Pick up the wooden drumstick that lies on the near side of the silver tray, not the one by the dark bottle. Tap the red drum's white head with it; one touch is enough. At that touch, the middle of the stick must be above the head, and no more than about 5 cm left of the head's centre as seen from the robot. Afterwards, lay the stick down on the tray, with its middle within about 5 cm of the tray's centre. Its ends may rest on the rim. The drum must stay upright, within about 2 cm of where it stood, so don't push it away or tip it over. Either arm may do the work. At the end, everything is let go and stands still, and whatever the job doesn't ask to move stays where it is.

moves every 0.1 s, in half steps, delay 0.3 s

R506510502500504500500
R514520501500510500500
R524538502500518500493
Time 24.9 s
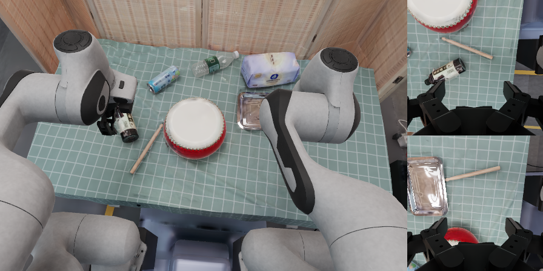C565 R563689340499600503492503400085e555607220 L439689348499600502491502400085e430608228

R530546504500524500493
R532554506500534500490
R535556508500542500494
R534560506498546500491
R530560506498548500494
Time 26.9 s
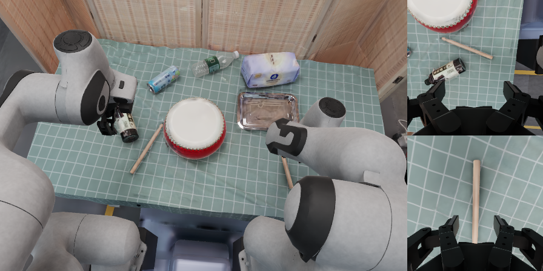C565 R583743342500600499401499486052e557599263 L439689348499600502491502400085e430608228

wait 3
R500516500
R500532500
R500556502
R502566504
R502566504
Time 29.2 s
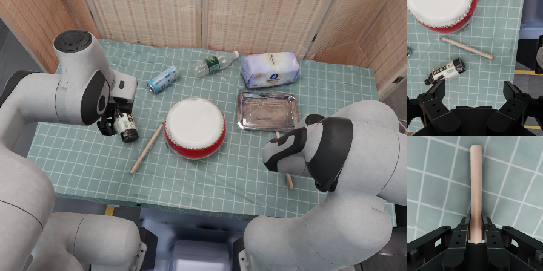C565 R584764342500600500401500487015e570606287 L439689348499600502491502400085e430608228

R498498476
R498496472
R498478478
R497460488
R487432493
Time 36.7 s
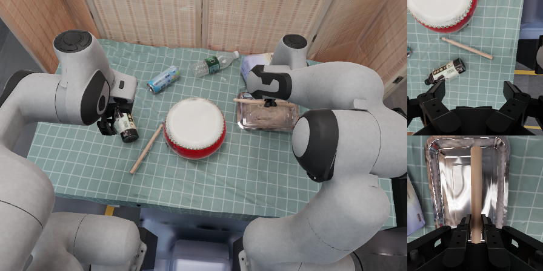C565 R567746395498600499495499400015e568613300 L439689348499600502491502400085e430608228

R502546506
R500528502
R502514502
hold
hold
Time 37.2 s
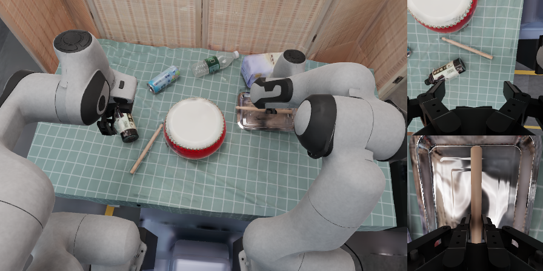C565 R570762397497600500496500400015e573621310 L439689348499600502491502400085e430608228

hold
hold
R500498500500502500540
R500498500500502500540
R500496500500500500540
R500494498500500500540
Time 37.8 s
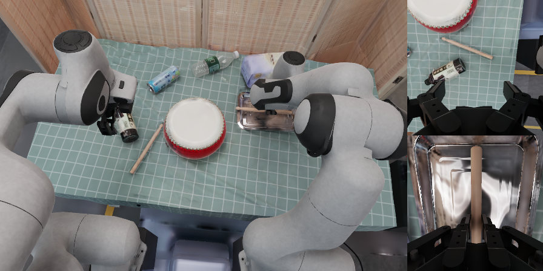C565 R571762398497600500495500400016e573622311 L439689348499600502491502400085e430608228

R500478498500500500540
R498462498500500500540
R498436494498500500531
R497422488498500500522
R499410482500500502513
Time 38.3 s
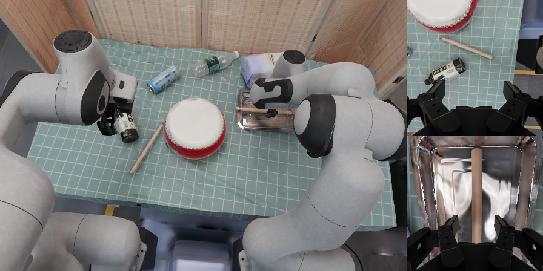C565 R571758398498600501495501400063e572619308 L439689348499600502491502400085e430608228

R498410476
R498428474
R496444478
R495476488
R500494494
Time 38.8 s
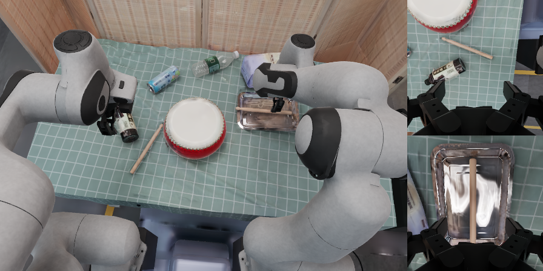C565 R571736394498600501495501400085e568610297 L439689348499600502491502400085e430608228

R500504498
hold
hold
hold
hold
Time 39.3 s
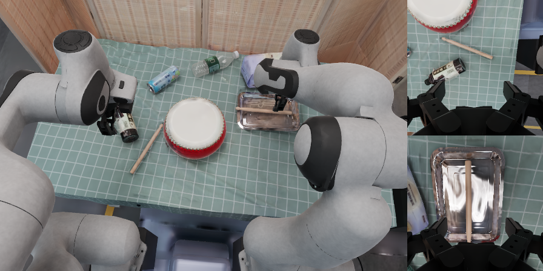C565 R570733393498600500496500400085e566608292 L439689348499600502491502400085e430608228

hold
hold
hold
hold
hold
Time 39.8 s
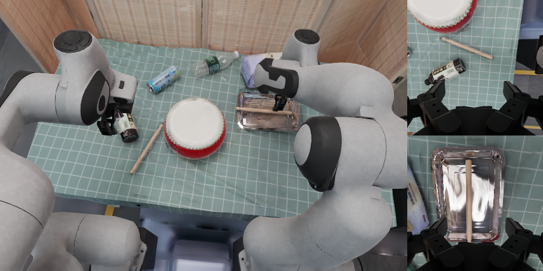C565 R570733393497600500495500400085e566608292 L439689348499600502491502400085e430608228

hold
hold
hold
hold
hold
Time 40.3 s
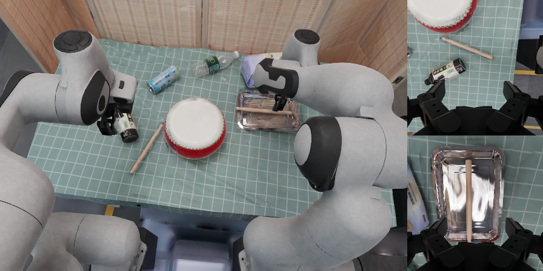C565 R570733393497600500495500400085e566608292 L439689348499600502491502400085e430608228

hold
hold
hold
hold
hold
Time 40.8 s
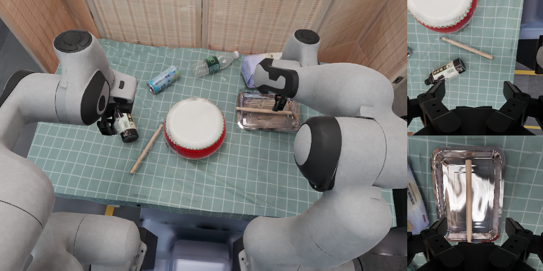C565 R570733393497600500495500400085e566608292 L439689348499600502491502400085e430608228

done
